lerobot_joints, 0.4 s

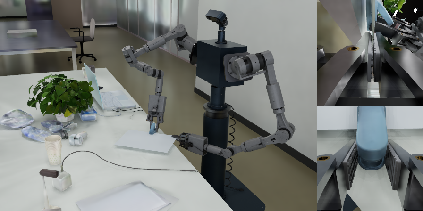R joints -27 79 18 -106 46 75 51, 338 -47 28, 23 28 -93, 78 -63 1, 27. L joints 101 95 -45 -78 4 -32 -93, 256 73 16, 53 -85 0, 0 0 100, 1. Camera 940 1676 840, -32 -88 -34, -94 34 0
{"right_j1.pos": -27.4, "right_j2.pos": 79.2, "right_j3.pos": 17.9, "right_j4.pos": -105.6, "right_j5.pos": 46.5, "right_j6.pos": 75.5, "right_j7.pos": 50.5, "right_grip.pos": 34, "left_j1.pos": 100.9, "left_j2.pos": 94.8, "left_j3.pos": -45.3, "left_j4.pos": -78.4, "left_j5.pos": 3.7, "left_j6.pos": -32.1, "left_j7.pos": -92.7, "left_grip.pos": 1}

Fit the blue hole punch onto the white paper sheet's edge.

{"right_j1.pos": -26.7, "right_j2.pos": 79.1, "right_j3.pos": 17.1, "right_j4.pos": -105.3, "right_j5.pos": 46.8, "right_j6.pos": 74.5, "right_j7.pos": 51.0, "right_grip.pos": 20, "left_j1.pos": 100.9, "left_j2.pos": 94.8, "left_j3.pos": -45.4, "left_j4.pos": -78.4, "left_j5.pos": 3.7, "left_j6.pos": -32.1, "left_j7.pos": -92.7, "left_grip.pos": 0}
